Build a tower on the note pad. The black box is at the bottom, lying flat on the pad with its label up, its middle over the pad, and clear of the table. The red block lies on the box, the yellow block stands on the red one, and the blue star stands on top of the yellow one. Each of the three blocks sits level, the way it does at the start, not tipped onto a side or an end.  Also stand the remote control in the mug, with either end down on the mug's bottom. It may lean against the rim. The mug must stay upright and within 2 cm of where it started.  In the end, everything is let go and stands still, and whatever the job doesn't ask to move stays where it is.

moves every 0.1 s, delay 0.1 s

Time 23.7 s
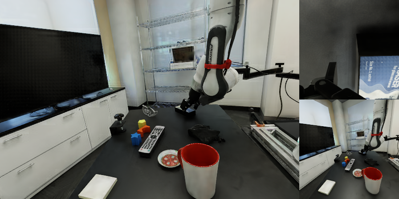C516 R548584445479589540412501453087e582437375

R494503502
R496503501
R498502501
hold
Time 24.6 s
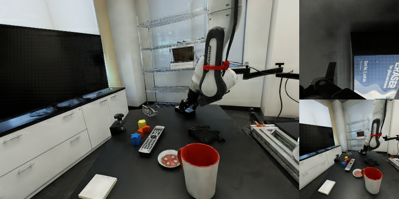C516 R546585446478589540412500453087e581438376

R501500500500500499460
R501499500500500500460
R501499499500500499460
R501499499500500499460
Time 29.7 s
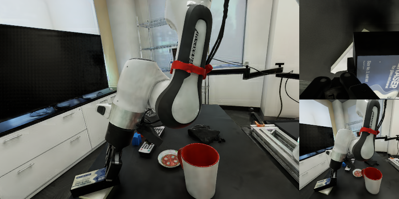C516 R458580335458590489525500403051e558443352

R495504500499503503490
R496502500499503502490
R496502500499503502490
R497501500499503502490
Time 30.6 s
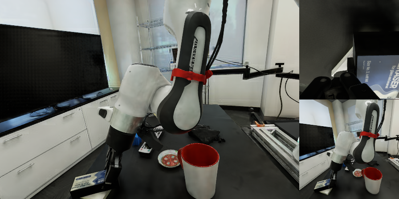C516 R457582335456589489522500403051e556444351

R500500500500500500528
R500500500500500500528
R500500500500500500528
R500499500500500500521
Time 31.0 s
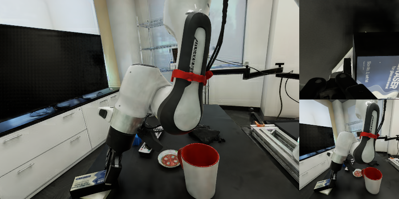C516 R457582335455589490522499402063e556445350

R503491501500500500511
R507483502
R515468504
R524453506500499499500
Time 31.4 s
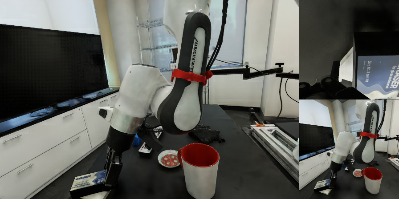C516 R457581335455589489522499402079e557444351

R533451521503494496500
R534462524505493494500
R538468540508488492500
R539479556509482489492
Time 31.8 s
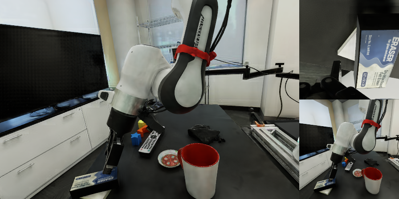C516 R460570339456589488524499403079e566438358

R539484569510477487492
R536490582511474486489
R532494585511473486495
R526498581510472486491
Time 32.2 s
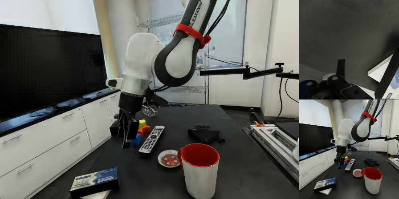C516 R470566361469595490542504409068e579435369

R521501576508471486495
R518504574508471486492
R516506576508471486500
R514509571507474487500
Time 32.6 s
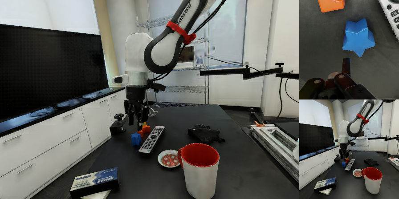C516 R478567386485599494564505423059e583437377

R513512565506477488500
R509512548504482490500
R506512533503486492500
R502507517502490495500
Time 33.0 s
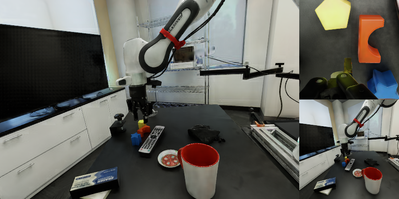C516 R482571404496600498578502437057e582442382

R500502508502493496500
R501498504502495497500
R502496504502495497500
R503495505502496498500
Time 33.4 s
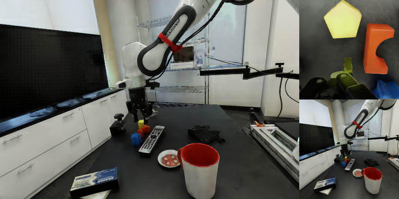C516 R481573406498600499580501440057e581445385

R504495505502496498500
R504496505501497498500
R504496503
R502497502
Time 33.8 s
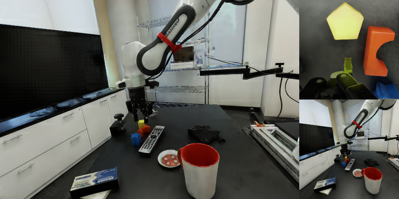C516 R482572407500600499582500443057e581445384

R502498500
R501498499
R501498499
R501498499
R501499499
R501499498
R501499498
R501500498
R501500498
R501500498
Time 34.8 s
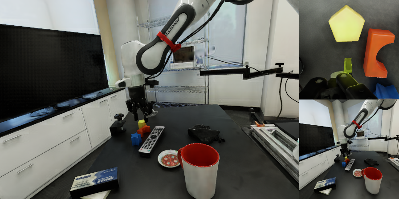C516 R482572408500600500583500444057e581445384

R501504497500503500500
R502507497500505500500
R501515496500509500500
R500524497500513501500
R498530498500512501500
R496534499500509502500
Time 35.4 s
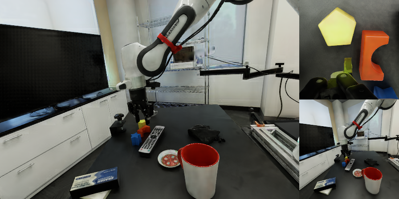C516 R484575406502600500578498437057e579446384

R494533500500506503500
R492530501500504503500
R492524502500503503500
R491519502500502503500
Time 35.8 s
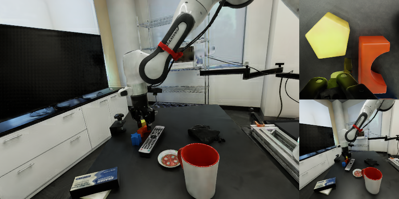C516 R485582406503600499576498435057e577448385

R490514503501502503500
R490511504501502503500
R490509504501502503500
R490509503501502503500
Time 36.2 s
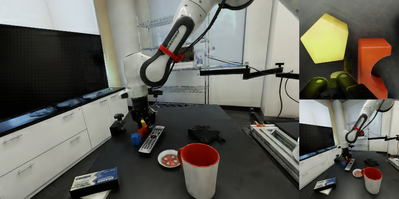C516 R485584405503600499576498435057e577449386

R490509504501502503500
R490509503501502503500
R492508503500502502500
R494506502
R496504501
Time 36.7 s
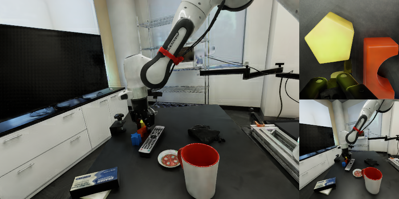C516 R483585406501600500575500434057e576450386

R497501501
hold
hold
R501498500
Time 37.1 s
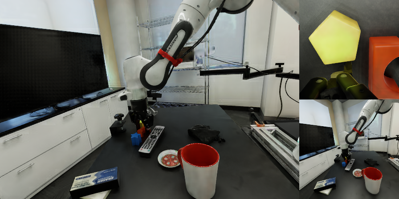C516 R482586406500600500574500433057e575451387

R502499500
R502499500
R502499500
R502499500
R502499500
R502499500
R502499500500500500460
R502499500500500500460
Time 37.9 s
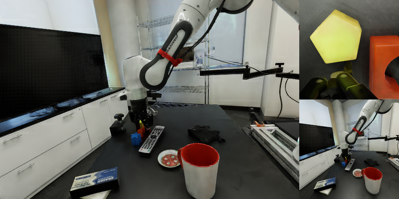C516 R482586406500600500574500433056e575451387

R502499500500500500460
R502499499500500500460
R502498499500500500466
R502498499500500500476
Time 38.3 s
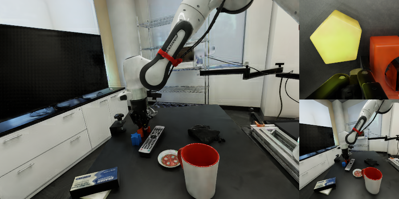C516 R482586406500600500574500433020e575451387

R502498499500500500483
R502498499500500500483
R502490499500500500483
R502482499
R508461493
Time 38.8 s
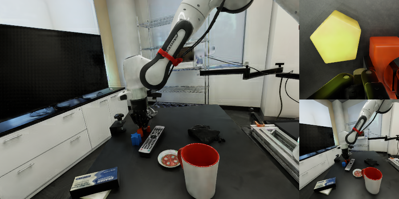C516 R482585407500600501575500433017e576450386

R514444486
R523438464
R531440445
R520458425500498497490
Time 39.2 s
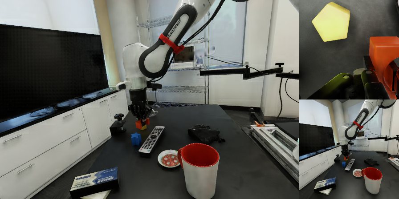C516 R483572402498600500573502432017e580442380

R508474415500498497490
R486489414
R468497416
R452501421
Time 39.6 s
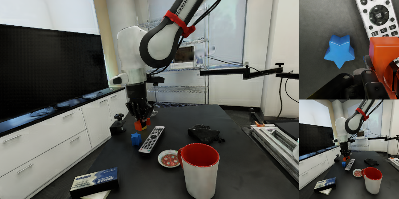C516 R483564378499600501575501434017e581433368

R443504427
R435506432
R431508435
R435510441
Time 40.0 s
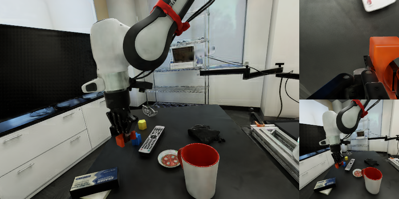C516 R470563354498600501575502434017e572436363

R440511447
R453513461
R464513473
R476512488
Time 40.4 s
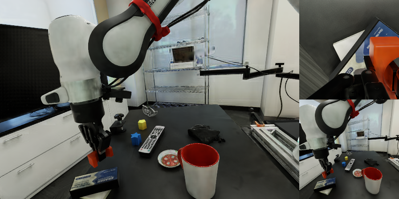C516 R455563337498600500575501434017e561443359

R484510498
R489507503
R491506503
R492504501
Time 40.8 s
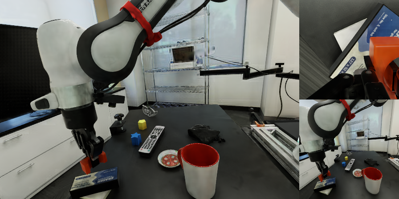C516 R452565335499600500575501433017e557447359

R494503499
R497501498
hold
hold
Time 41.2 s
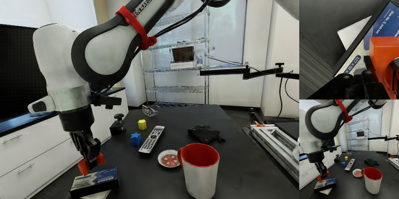C516 R450567335500600500574499433017e555449360

R501498501
R502499501
R502499501
R502499501
R502499501
R502499501
R502499501
R502499501
R501507501
R500514501
R500521500
R499525498
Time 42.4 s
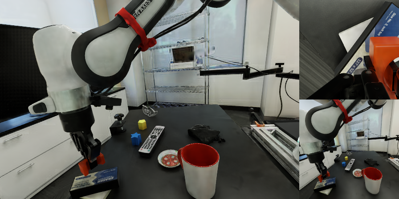C516 R450568336501600501574500433017e555450360

R497524495
R495522494
R494517494498500502490
R494513495498500503490
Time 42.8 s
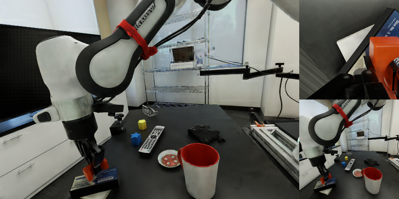C516 R452573337502600502574499433017e553451359

R493509495498500503490
R493507495498500503490
R494506495
R494506495
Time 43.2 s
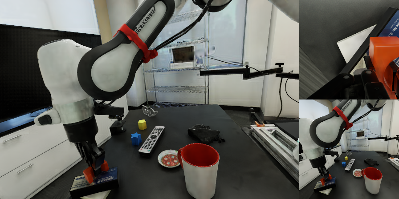C516 R451574337502600502575500433017e553452360

R495506495
R496506496
R498505497
R499503498
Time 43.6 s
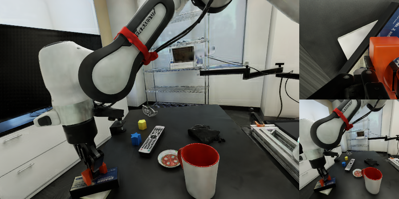C516 R450575336500600500575500433017e552453360

hold
hold
R500499500500500500539
R500499500500500499539
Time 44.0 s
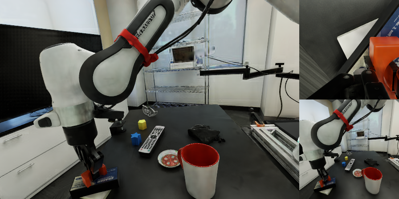C516 R450576335499600500575500433017e552453360

R500498500500500499539
R500498500500500499530
R500490500500500499520
R500481501500500499510
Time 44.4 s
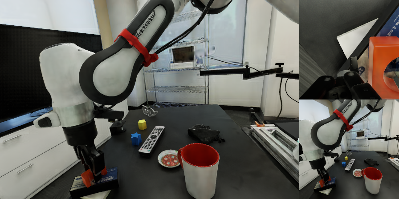C516 R450576335499600500575500433050e552453360

R502467505
R506455510500501499500
R517454531500502498500
R526457552499503498500
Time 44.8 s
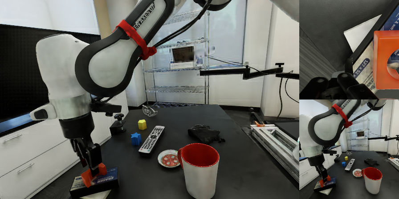C516 R448570337498600501573502432055e554451360

R536468571499503497506
R543478580498503497506
R546486580498503497508
R545491577498503497500
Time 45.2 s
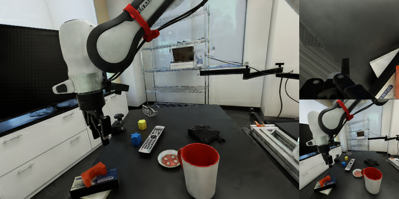C516 R454561359498600502569503428062e562444364

R543494574498502498505
R540496573498502499500
R538499574498503500500
R536502574498503500500
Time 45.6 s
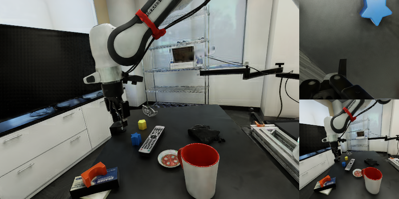C516 R465560384500600502566501424067e570441370

R535506573498503501500
R533510572498503501500
R528515562497502501500
R523519553497501501500
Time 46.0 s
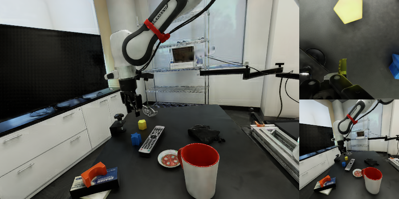C516 R476562409501600503561502421067e575441375

R512522533497500501500
R503523518496500501500
R497516506497499501500
R494510500497498502500
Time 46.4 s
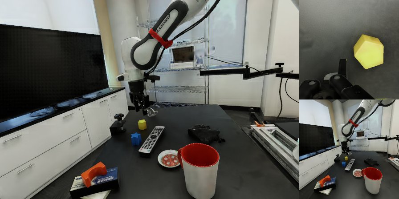C516 R482568420501600502559501419067e577443379

R494504500498498502500
R495501500498497501500
R496500500498497501500
R497501500498498501500
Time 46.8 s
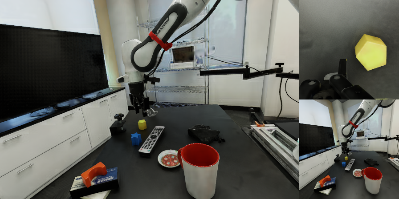C516 R481569421501600502559501419067e576444380

R498501499
R498502498
R499501499
hold
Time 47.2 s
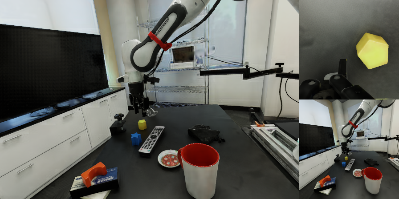C516 R481569421500600501560500420067e576445380

hold
hold
hold
hold
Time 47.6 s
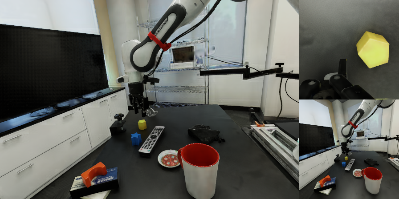C516 R480570421500600500560500420067e576445381

R501506499
R501512498
R501525498
R500536499
R500538501
R500537502
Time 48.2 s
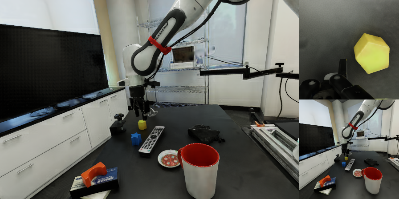C516 R481575420500600498560498420067e575447383

R499528503503499499500
R497519503504499499500
R496510504504499500500
R496504505504500500500
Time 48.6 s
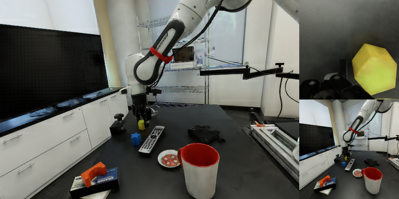C516 R482584419500600496560497420067e573452385

R497501505504500500500
R498501505504500499500
R499501504504500499500
R499502504504500499500
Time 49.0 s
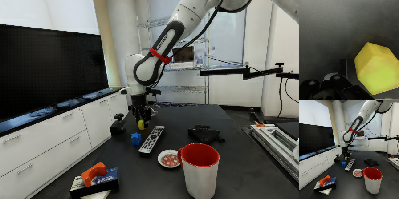C516 R481584419499600497560498420067e572452385

R499502503503500499500
R499501502
hold
hold
